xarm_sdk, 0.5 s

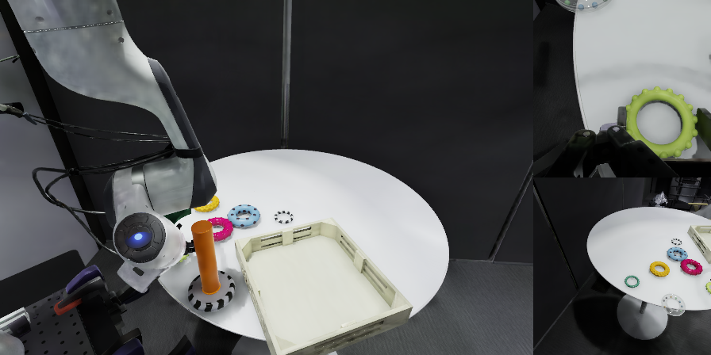R 382 63 17, 35 59 -73, 86 -52 -1, 64. Camera 185 -484 536, 60 63 -49, 72 -69 0
arm.set_servo_cartesian([381.6, 62.7, 17.0, -179.4, -43.3, 58.6])
arm.set_gripper_position(623)

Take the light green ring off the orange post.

arm.set_servo_cartesian([383.2, 61.3, 18.6, -179.7, -43.0, 58.7])
arm.set_gripper_position(409)
